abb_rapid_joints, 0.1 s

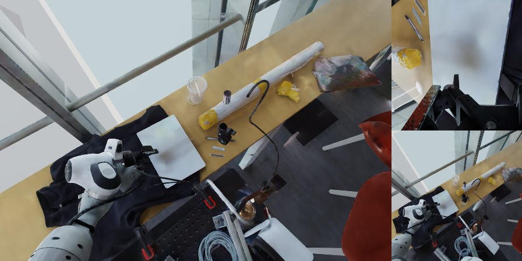R joints 60 82 -51 -98 23 138 14, 584 -36 49, -4 -71 -71, 3 71 -71, 65. Camera 231 -21 967, 34 -24 -91, -57 -82 0
MoveAbsJ [59.9,82.0,-51.3,-98.2,23.4,137.6,14.1], vmax, fine, tool0;
g_MoveTo 65.2;

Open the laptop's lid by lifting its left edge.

MoveAbsJ [58.9,82.8,-51.1,-96.6,23.2,137.9,14.5], vmax, fine, tool0;
g_MoveTo 64.6;
